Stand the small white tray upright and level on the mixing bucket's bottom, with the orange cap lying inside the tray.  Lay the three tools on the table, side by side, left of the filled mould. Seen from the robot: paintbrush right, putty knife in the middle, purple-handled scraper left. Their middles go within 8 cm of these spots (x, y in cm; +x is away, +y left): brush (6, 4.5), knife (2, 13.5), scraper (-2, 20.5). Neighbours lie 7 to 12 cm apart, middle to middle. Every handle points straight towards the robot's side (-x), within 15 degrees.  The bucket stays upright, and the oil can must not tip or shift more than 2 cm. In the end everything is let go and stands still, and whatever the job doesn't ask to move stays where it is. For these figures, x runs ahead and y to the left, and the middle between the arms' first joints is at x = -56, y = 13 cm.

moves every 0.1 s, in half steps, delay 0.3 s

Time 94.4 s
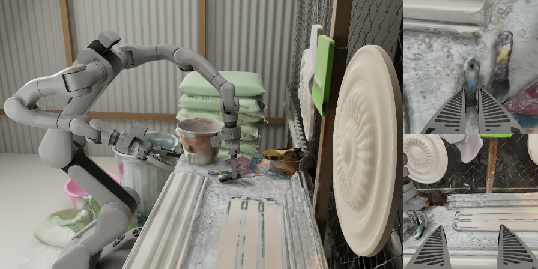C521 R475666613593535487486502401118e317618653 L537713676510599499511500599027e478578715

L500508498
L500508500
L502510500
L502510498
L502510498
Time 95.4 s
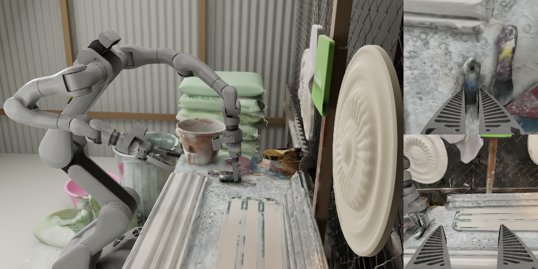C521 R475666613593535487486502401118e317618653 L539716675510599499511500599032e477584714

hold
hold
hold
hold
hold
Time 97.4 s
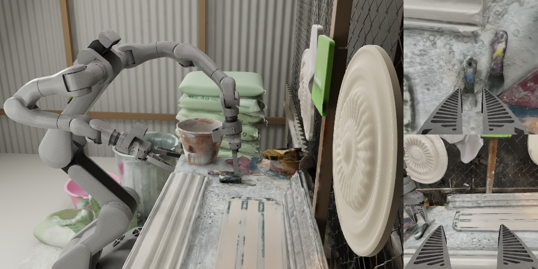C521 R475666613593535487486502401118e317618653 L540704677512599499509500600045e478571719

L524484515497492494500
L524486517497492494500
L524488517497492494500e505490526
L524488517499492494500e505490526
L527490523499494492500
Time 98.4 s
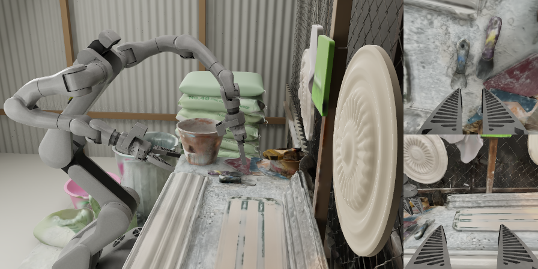C521 R475666613593535487486502401118e317618653 L549697684523597498497503600045e479563728

L529488521499492492500
L527488521497494494500
L527488521497494494500
L527490519497494492500
L527490519497494492500
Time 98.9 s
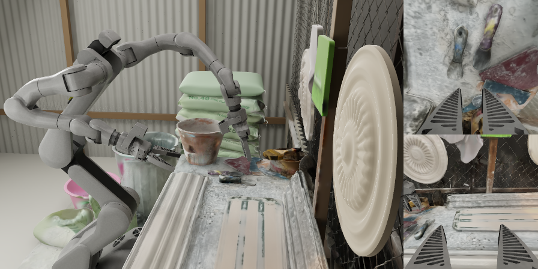C521 R475666613593535487486502401118e317618653 L555694688528596497491506599045e479561731

L527490521497494492500
L529490521497492492500
L527490521499492492500
L527492519499494492500
L527492519497494492500
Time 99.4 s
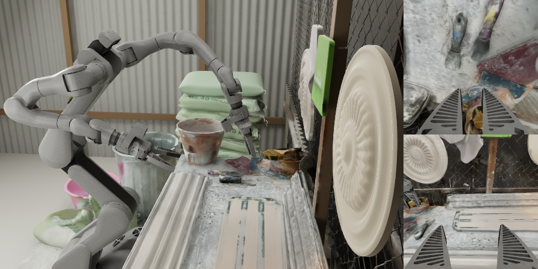C521 R475666613593535487486502401118e317618653 L561692692534594496485509598045e479559734

L527492521497494492500
L527492521497494492500
L529492521497494492500e503504524
L529494521497494492500e503504524
L523500521495492493500
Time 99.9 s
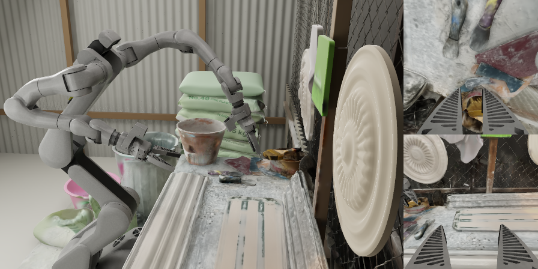C521 R475666613593535487486502401118e317618653 L567690696539592496479513597045e479558738

L523500521495494493500
L525498523497494492500
L527496521497494492500
L527498519497494492500
L527500521497494494505
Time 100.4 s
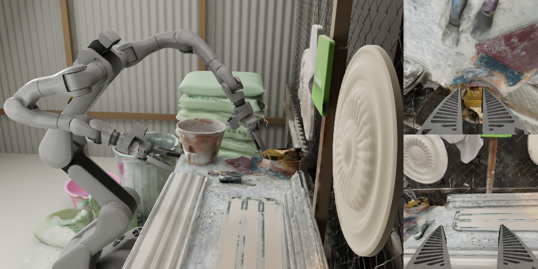C521 R475666613593535487486502401118e317618653 L573688700545589496474518595045e479559742

L525502521497494494505
L527500523495494493500
L527502523495494493500
L525504521497494492500
L525504521497494492500
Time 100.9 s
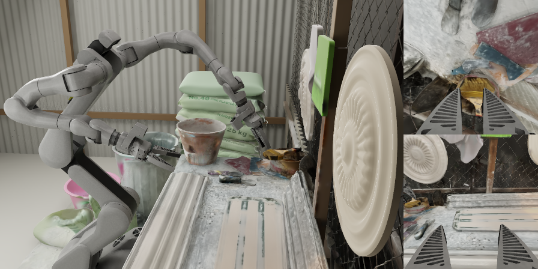C521 R475666613593535487486502401118e317618653 L579687704551586495470523593048e480560744

L525504521495494493500
L525504521495494493500
L525504521495494493500
L525504521497494494500
L525504521497494494505
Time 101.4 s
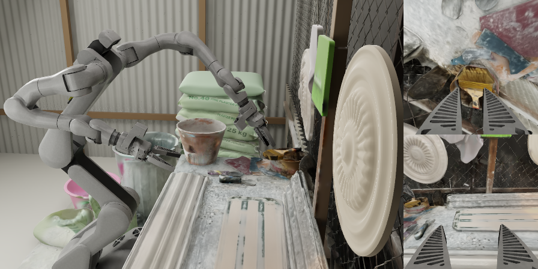C521 R475666613593535487486502401118e317618653 L585687708556583495466529589048e480562747

L525504519495496493505e504518518
L522504517495496493500e502516520
L518506518497496494500
L516504514498496496500
L518500512497496494500
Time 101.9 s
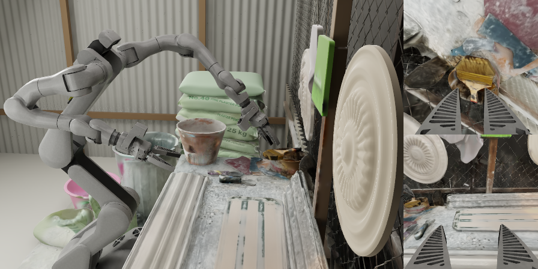C521 R475666613593535487486502401118e317618653 L591687713561579494463534586051e481564749

L516500512497496494500
L509502507
L507504505498500498500
L511502507
L511502509498498496500
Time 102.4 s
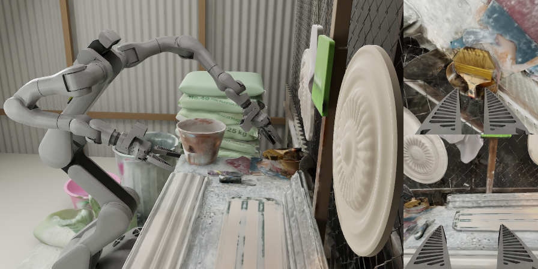C521 R475666613593535487486502401118e317618653 L594687715563577495461537584051e481566750

L511502507
L509504507498498498500
L509502507
L509502507498498496500
L509502505
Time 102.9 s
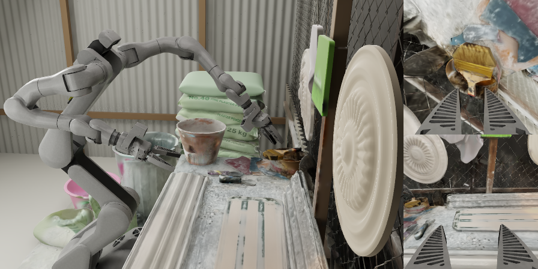C521 R475666613593535487486502401118e317618653 L596687716565576495461539583051e482568751

L507504505
L509504505498498498500
L509502507
L509504509498498496500
L507502507
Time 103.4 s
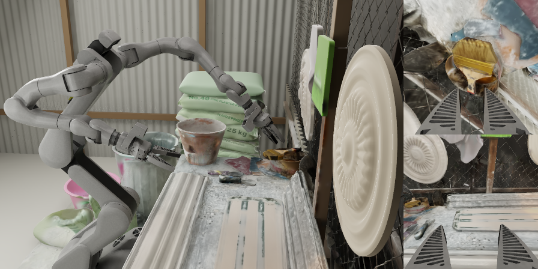C521 R475666613593535487486502401118e317618653 L598687718566575494460541582051e482569751

L502504504
L500504500
L500504500
hold
hold
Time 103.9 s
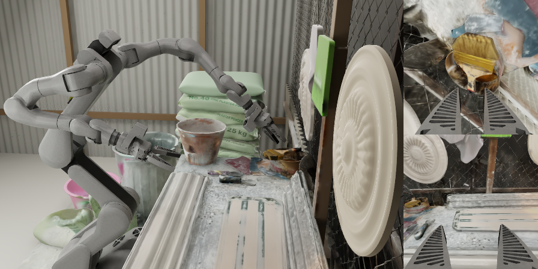C521 R475666613593535487486502401118e317618653 L600687719568574494460543581051e482570752

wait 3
L508508501500500500496
L516518500
L518524496502502500500
L513522494
L511520495502504500494
L514518496502504500493
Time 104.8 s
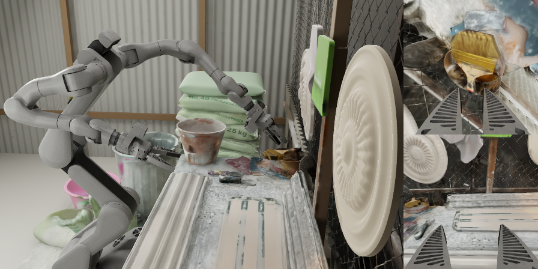C521 R475666613593535487486502401118e317618653 L602690719568573495460543581048e483573750

L514520496
L511518495
L509518495
L507514495
L507514495
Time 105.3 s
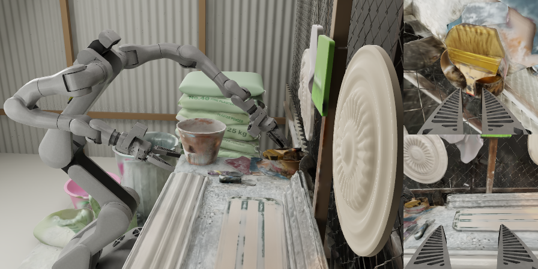C521 R475666613593535487486502401118e317618653 L606693719568573494462542582041e484578746

L507512495
L505512495
L505510495
L505510495
L505510495
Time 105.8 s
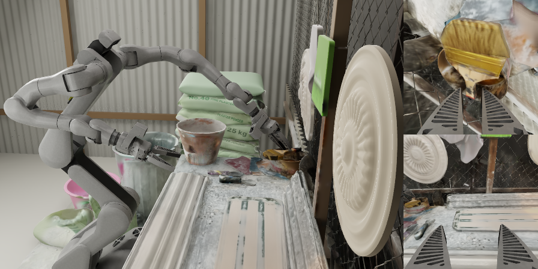C521 R475666613593535487486502401118e317618653 L608696719568573494462542582041e484583743

L503510496
L503510496
L503508496
L503508496
L503508496
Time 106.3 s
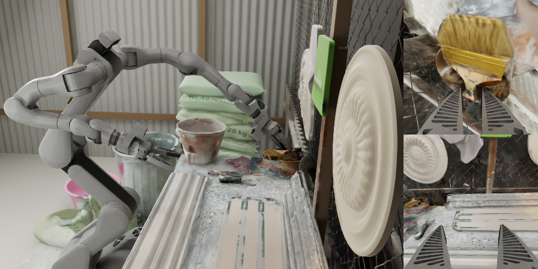C521 R475666613593535487486502401118e317618653 L610698719568573494462542582041e484587740

L503510496
L503510496
L503510496
L501506494
L499504494
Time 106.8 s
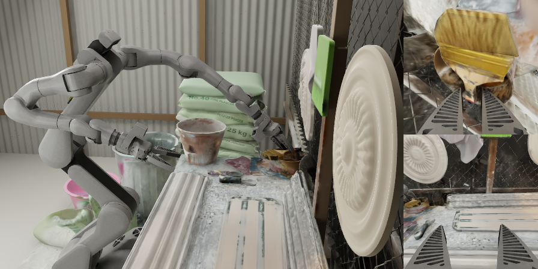C521 R475666613593535487486502401118e317618653 L612700719568573494462542582041e483590738

L498502496
hold
hold
hold
hold
